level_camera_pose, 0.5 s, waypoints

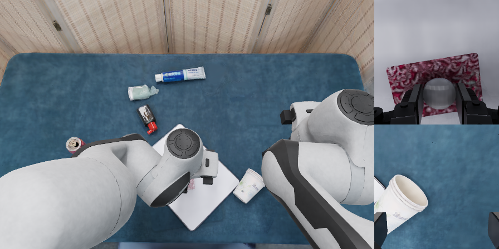R 256 683 174, -1 100 0, 100 1 4, 85. L -15 834 165, -1 100 -1, -9 -1 -100, 28. Camera 868, -1 93 38, 100 1 0
R564671293499600500600501504085 L496709291499600499491499400028

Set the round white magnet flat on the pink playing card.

R564671293500600500600501504085 L496709292499600500491500400007
